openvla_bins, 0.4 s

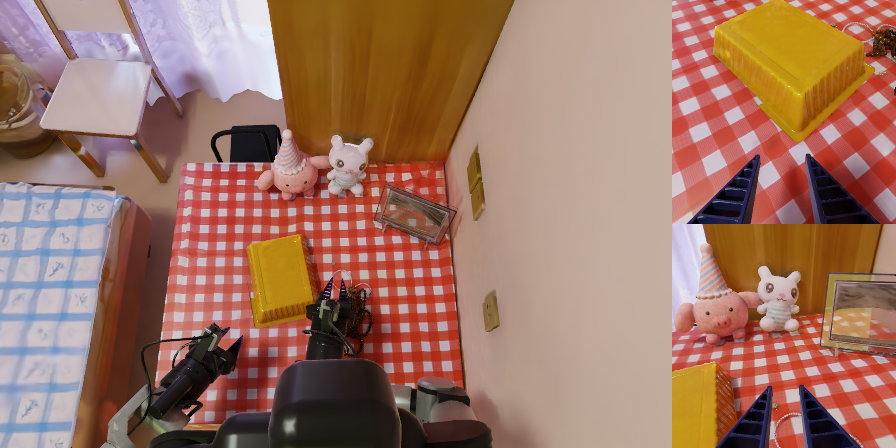R 3 148 1235, 13 -86 50, 99 13 -4, 24. L -263 283 1228, 41 -43 81, 87 46 -19, 40. Camera 1334, -1 -38 -93

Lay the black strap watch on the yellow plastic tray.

143 125 136 103 136 139 58 128 128 128 128 128 128 98
